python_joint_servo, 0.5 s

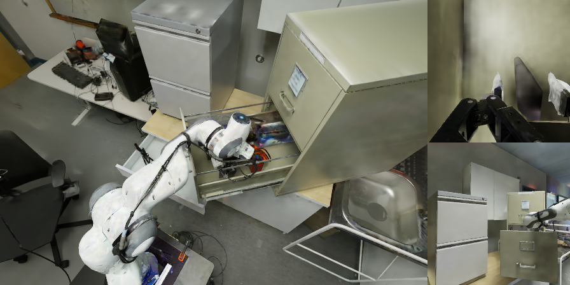R joints -30 8 14 -99 -1 98 29, 534 -159 199, -14 6 -99, 70 71 -6, 52. Camera 102 -346 1116, 49 28 -82, 50 -87 0
arm.servo_j([-0.525, 0.142, 0.243, -1.734, -0.019, 1.712, 0.508])
arm.gripper.move(0.052)

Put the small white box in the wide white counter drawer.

arm.servo_j([-0.524, 0.138, 0.240, -1.735, -0.015, 1.721, 0.510])
arm.gripper.move(0.000)
